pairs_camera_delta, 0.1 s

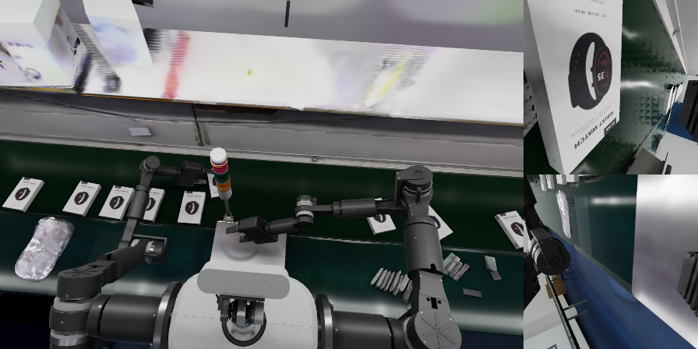R -96 227 1161, -85 24 47, 53 51 68, 80. L -255 12 1460, 81 13 58, 54 -56 -63, 79. Camera 1303, 2 -55 -84

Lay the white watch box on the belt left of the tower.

R: position x=+0 y=+0 z=+0 rotation rx=+0.0 ry=+0.1 rz=+0.0 grip=+1 | L: position x=-4 y=-7 z=-11 rotation rx=-0.1 ry=-0.2 rz=-0.1 grip=+1
